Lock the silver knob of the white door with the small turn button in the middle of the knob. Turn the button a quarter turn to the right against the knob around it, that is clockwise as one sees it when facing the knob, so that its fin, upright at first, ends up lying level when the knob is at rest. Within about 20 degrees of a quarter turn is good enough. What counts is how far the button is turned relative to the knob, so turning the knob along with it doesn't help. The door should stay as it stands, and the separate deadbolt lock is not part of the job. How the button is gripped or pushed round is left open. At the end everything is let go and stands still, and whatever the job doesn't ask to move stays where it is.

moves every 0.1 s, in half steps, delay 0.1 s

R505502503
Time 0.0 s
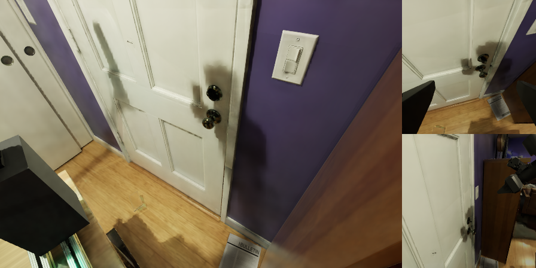C545 R449517371557566550567500425087

R516508511
R533516522
R547528534502496500500
R561542542
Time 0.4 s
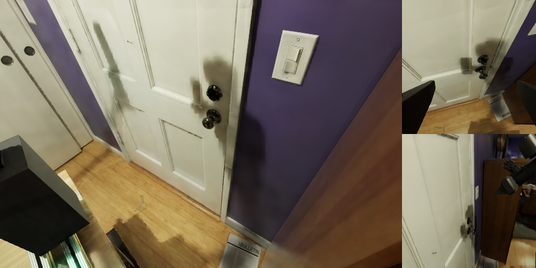C545 R453519374556566550567500425087

R574556547502496500500
R584570549500494500500
R590586548500494500500
R590598548502494500500
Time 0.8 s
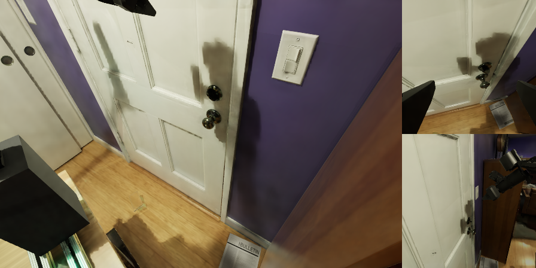C545 R470535384553566553570500429087

R591612540504494497500
R587626531502494498500
R581638522502494498500
R572644513504494497500
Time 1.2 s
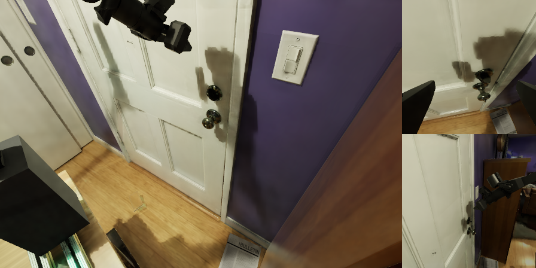C545 R485557390552565556572501431087

R558648506504494499500
R548648493502494498500
R534646488502494498500
R523638481504494497500
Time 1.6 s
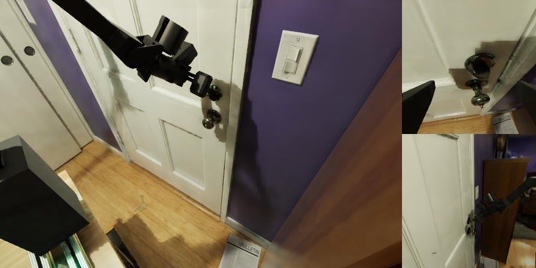C545 R496587391550563559575502434087

R510630478504494497500
R499618474504494497500
R493604475
R490586477502496498500
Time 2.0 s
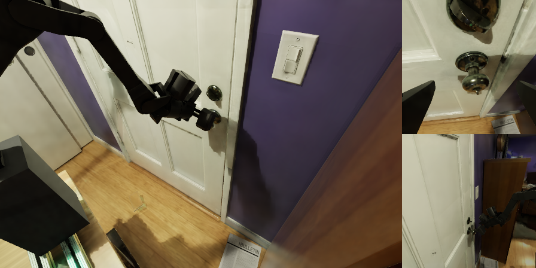C545 R497613386548561563578503437087

R490566479
R491548483
R496528489
R499510496
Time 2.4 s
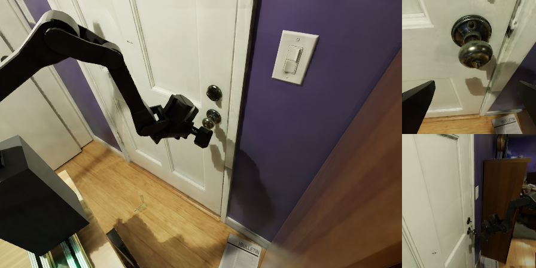C545 R494626382548560564579502438087

hold
hold
hold
hold
R502496500
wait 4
R507502503510500490460
R508506511519502484460
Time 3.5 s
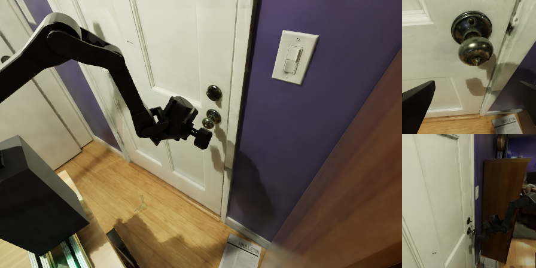C545 R494626382549559565579502439080

R507504507514502487460
R507502507512504490471
R510504508516504487492
R510504508516502487500
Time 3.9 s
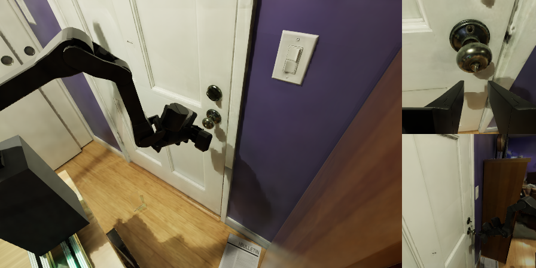C545 R496627384555547569578501437022

R508502509514502489500
R507502507514502489500
R507502505512502490500
R507500505510502490500
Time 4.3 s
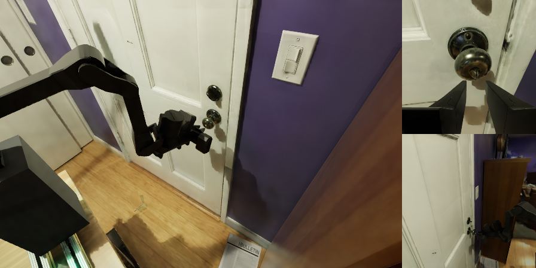C545 R497628385560535572577502436020

R505500507510502490500
R505502507511502492500
R508500509512502490500
R507500507512502490500
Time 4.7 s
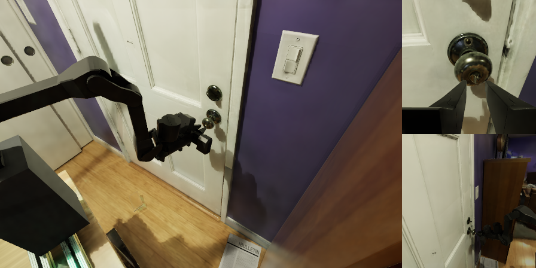C545 R499629387562526574576501435020

R505498503507502495500
R505500503
R507502505
R505500507
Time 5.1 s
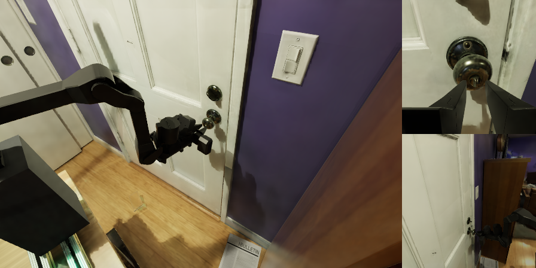C545 R500629388564520574576502435020

R505502505
R505502505
R505500503
hold
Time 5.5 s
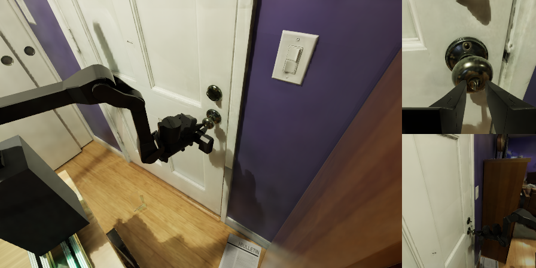C545 R501629389564521574576501435020

hold
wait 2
R502498502500500500495
R500498502500500500495
R500498502500500500492
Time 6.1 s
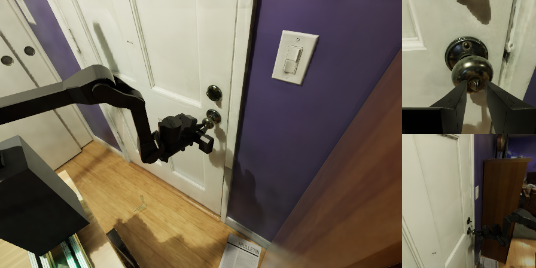C545 R501629389564521574576502435015

R500498502500500500495
R500500500500502500494
R500502500500500500496
hold
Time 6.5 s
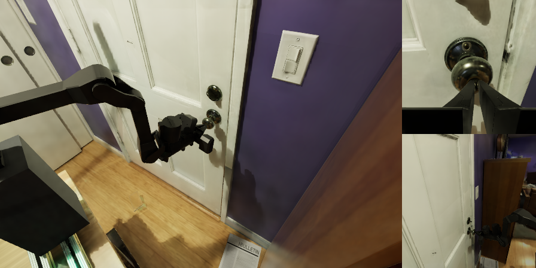C545 R501629389564521574575502434004

hold
R500500500520506521506
R500500500539510544500
R500500500557514565500
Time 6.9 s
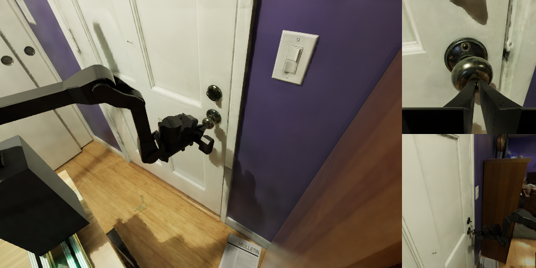C545 R501629389564520574573514433003

R500500500564516573500
R500498502569516577500
R498500500569516577500
R500500498569516577500
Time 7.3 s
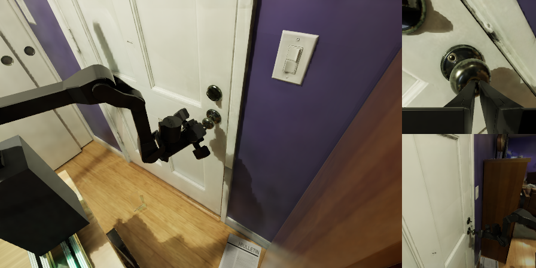C545 R501629389564521574541572444003

R498500500571516576500
R498498502561514568500
R498500502554512559500
R496500503528506531500
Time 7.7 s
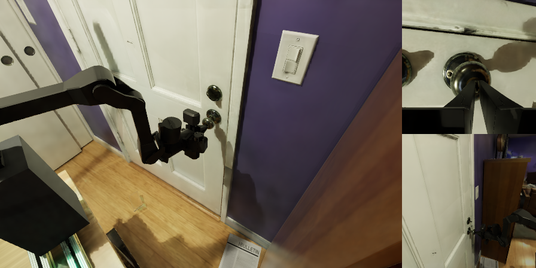C545 R501629389565520573491598481003

R498498502510500510500
hold
hold
R498498502
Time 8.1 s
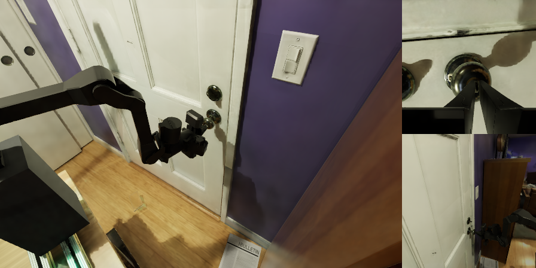C545 R501629389565520573481598489003

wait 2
R498498502
hold
R498500502500500500514
R498498502500500500507
hold
R502502498500500500494
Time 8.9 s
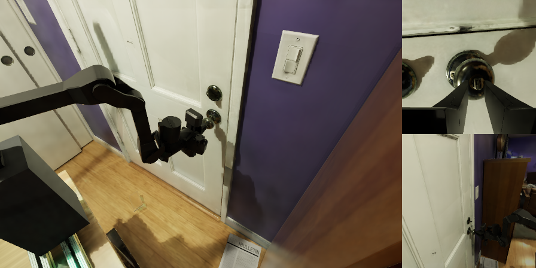C545 R500629389564520574482598489010

R502498498500500500505
hold
hold
hold
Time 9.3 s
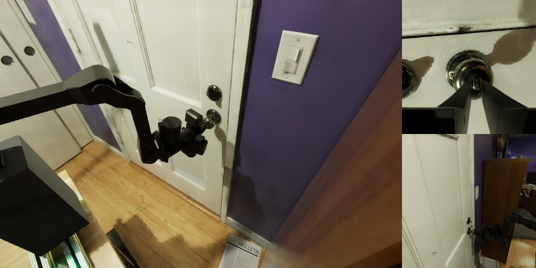C545 R500629389564520574482598489010

R493498493500500500516
R485494483500500500516
R487496486500500500508
R482482481498500500500
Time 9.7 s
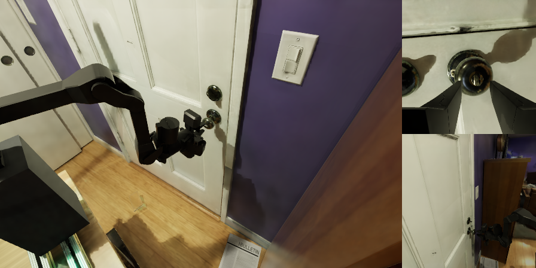C545 R499628387564520574482598490027

R474464472496502503500
R469446465494504503500
R469438465494504503500
R484460479
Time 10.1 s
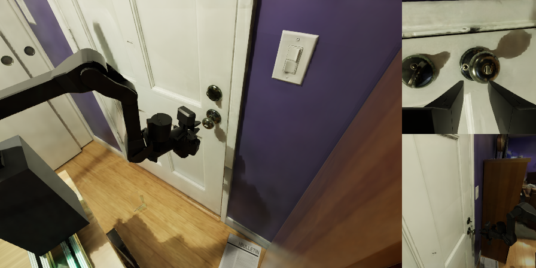C545 R494620382565523573480597488025

R495488493
hold
hold
hold
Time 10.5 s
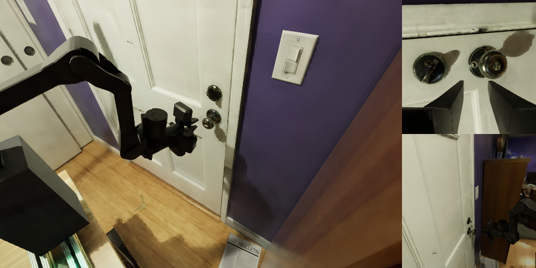C545 R493616380565523572479597487025

hold
hold
hold
hold
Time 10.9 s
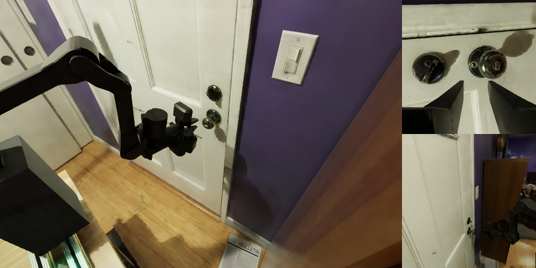C545 R493616380565524572479597487025

hold
hold
hold
hold
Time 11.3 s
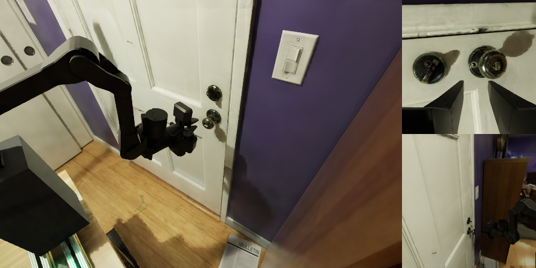C545 R493616380565524572479597487025

hold
hold
hold
hold
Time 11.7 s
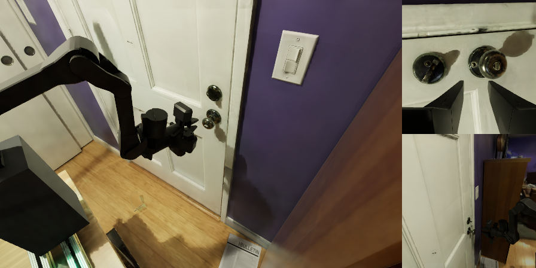C545 R493616380565524572479597487025

done
